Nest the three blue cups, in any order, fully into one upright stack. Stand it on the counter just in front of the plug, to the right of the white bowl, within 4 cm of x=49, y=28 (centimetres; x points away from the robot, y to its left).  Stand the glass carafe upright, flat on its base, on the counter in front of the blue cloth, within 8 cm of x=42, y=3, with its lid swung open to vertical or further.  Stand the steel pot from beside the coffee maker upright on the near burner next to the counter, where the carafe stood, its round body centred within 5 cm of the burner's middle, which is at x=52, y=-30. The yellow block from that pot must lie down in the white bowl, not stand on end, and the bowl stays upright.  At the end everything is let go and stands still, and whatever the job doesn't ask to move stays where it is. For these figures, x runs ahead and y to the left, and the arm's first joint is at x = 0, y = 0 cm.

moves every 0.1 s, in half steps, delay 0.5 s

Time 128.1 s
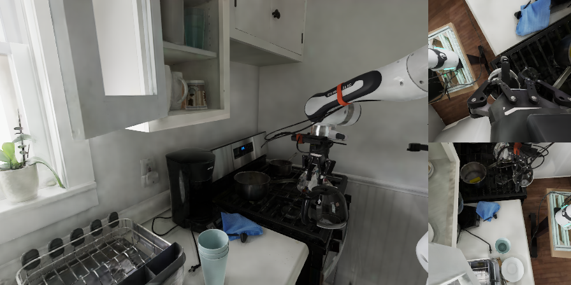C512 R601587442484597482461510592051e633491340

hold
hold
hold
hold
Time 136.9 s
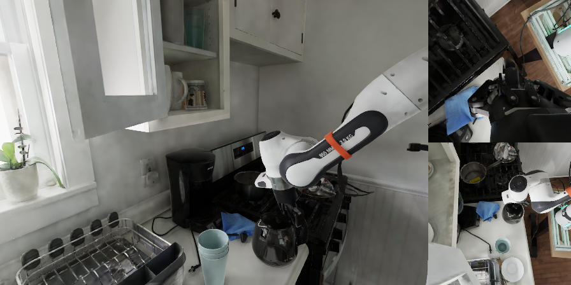C512 R573614413531595507522500402048e631491339

R500470500506500477500
R499458497508500456500
R494452500511500441500
R487458502512502430500
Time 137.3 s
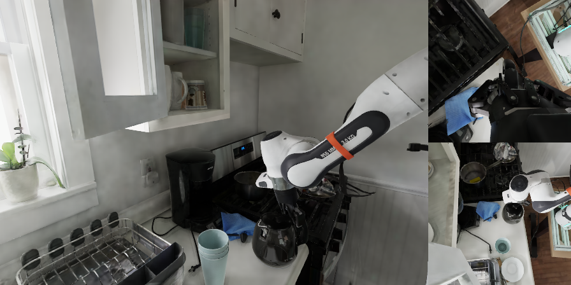C512 R573614413530595507521500402048e631491339

R479470506512502426500
R477482507509504435500
R476490509505504447500
R480496508503504465500
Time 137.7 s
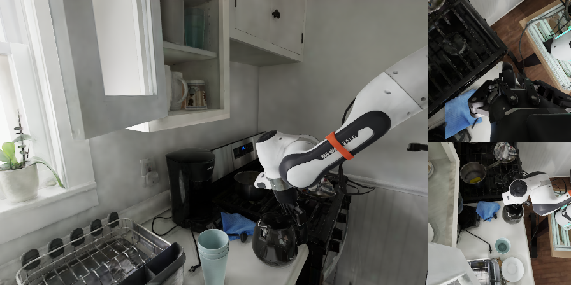C512 R575609413544589512523502403048e628491340

R483496507501504479500
R486494504498504487460
R489490501499504491460
R490490499499502491460
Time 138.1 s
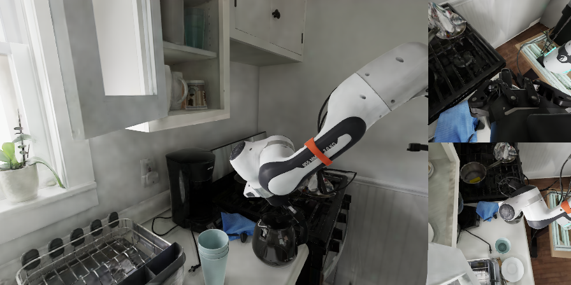C512 R575605412568571518524502403048e617493345

R491492497499502491466
R491496497498502493475
R492498497497502495475
R494500498499502497475
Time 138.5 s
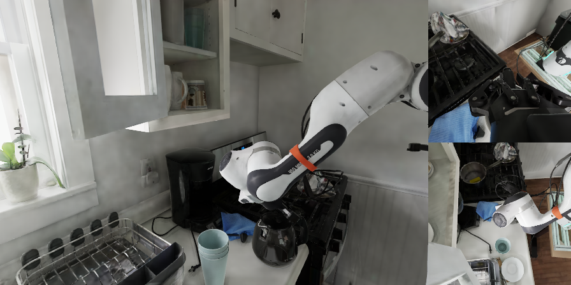C512 R574605414573566518523501403034e610495349

hold
hold
hold
R501500496
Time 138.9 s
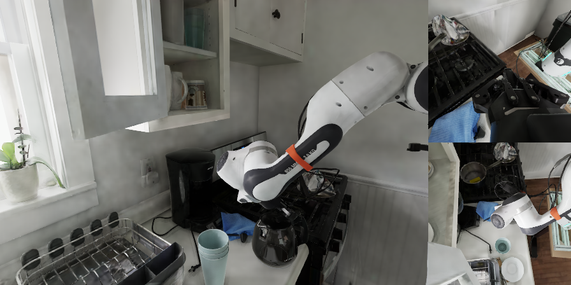C512 R573604414575564517522501402026e609495350

R501498496496500511490
R501496496496500520490
R503492497492500537490
R503488497488498555490
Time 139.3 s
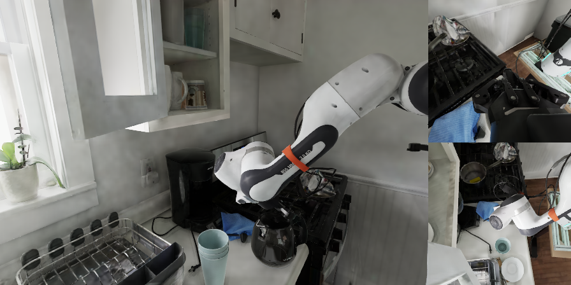C512 R573604414575563517522500402026e608495350

R512484496484498566490
R519480494484496575490
R522482490484496579490
R523484489486494580490
R521488486488494580490
R520490485488494580490
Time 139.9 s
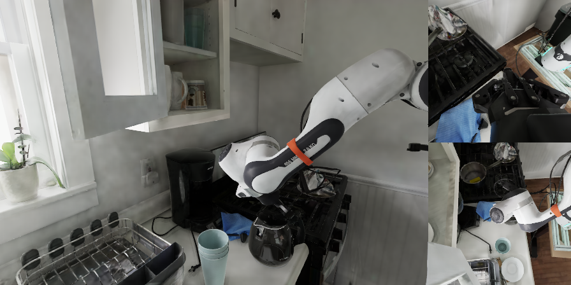C512 R570604414563577512520499402026e615494347

R518492485490496581490
R515492486490496581490
R513494487493496580490
R509494486493496580490
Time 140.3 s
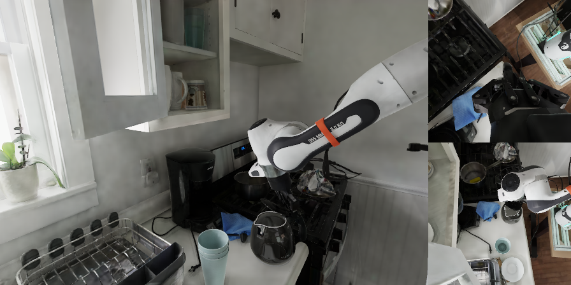C512 R572602415531595504519498402026e633492338

R504494487493496580490
R500494487494498582490
R497494489494498582490
R497494489494500582490
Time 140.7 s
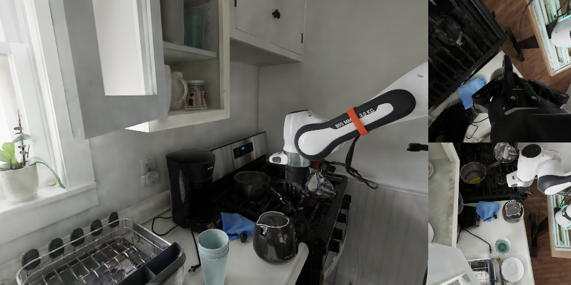C512 R574602415495600495520496402026e649494331

R494492487494500576490
R491492489495500572490
R487490489498500558490
R485490493500502546490
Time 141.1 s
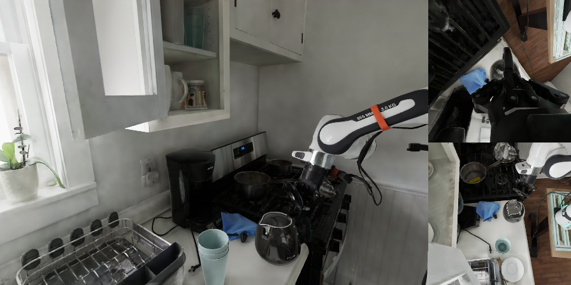C512 R576603415460591488521496402026e663499329

R484490492503502530490
R485490495504502520490
R485492495506502515490
R486492498507502511490
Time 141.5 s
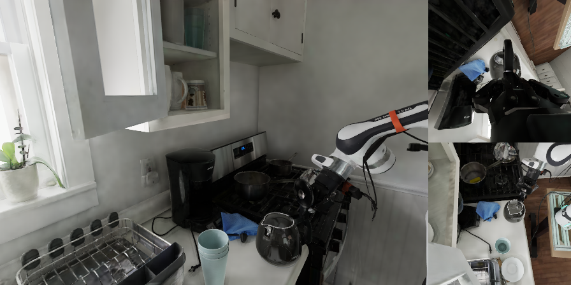C512 R578603415433572482522496402026e675505331

R488492498507502511490
R490492499508504509490
R492492499506504508490
R496494501504504506490
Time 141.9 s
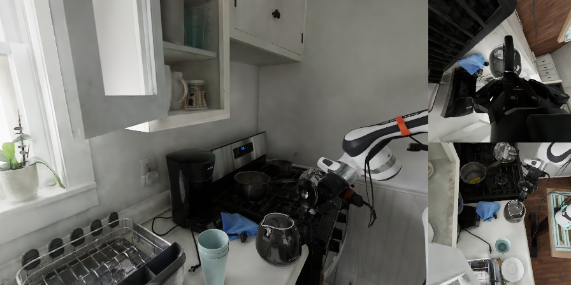C512 R577603414426565481522497403026e680508332

R499494502
R503496503
R505498504
R505500504
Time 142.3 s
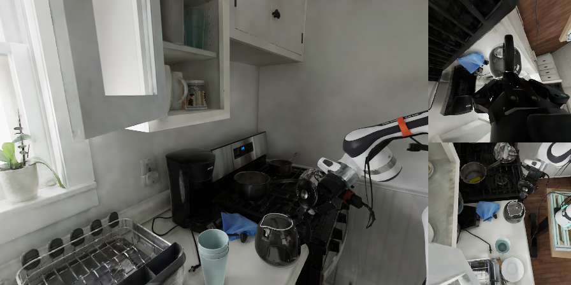C512 R576603414424563482522499402026e681509332

R503502503
hold
hold
hold
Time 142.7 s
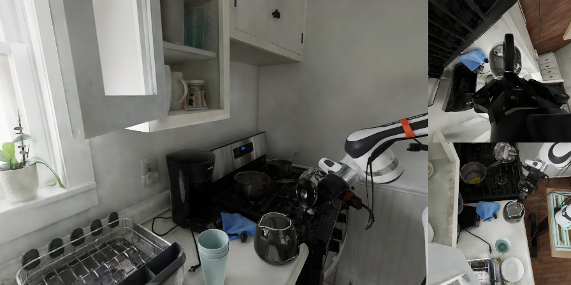C512 R575602414423561484521501402026e683511331

R502502501501498498519
R502502501501498498519
R502502501501498498519
R502502501499500497511
hold
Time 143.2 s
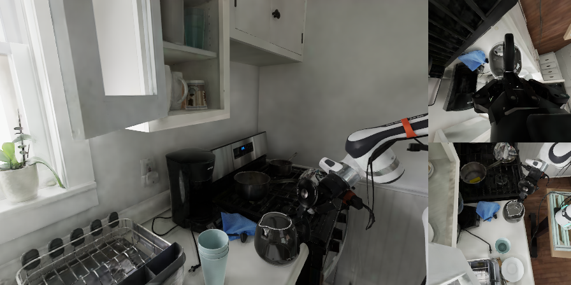C512 R575602414423561484521501402026e683511331

hold
hold
hold
hold
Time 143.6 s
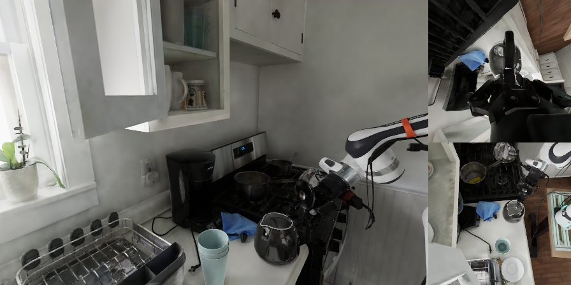C512 R575602414423561484521501402045e683511331

hold
hold
hold
R526490504
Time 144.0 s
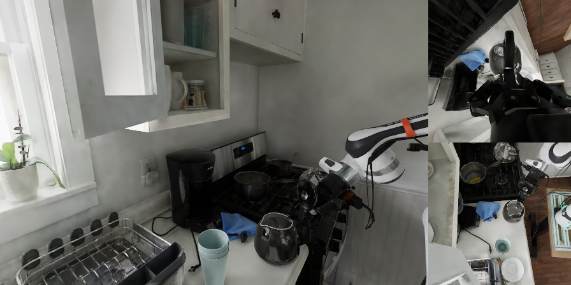C512 R575601414423562484521501402045e683511330

R554480509
R584464545501498496500
R603454576504498493500
R576458622508496482500
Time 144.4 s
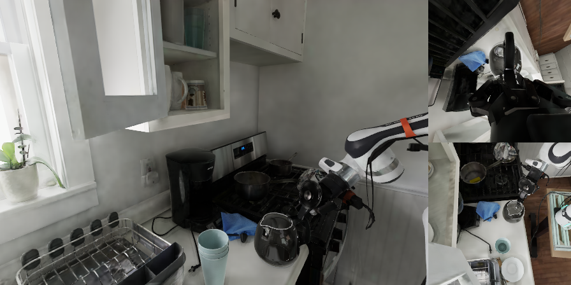C512 R576602414423562484521501402045e682510330

R545468652509496473500
R491488668510496457500
R452504672511494442500
R419518669516496427500
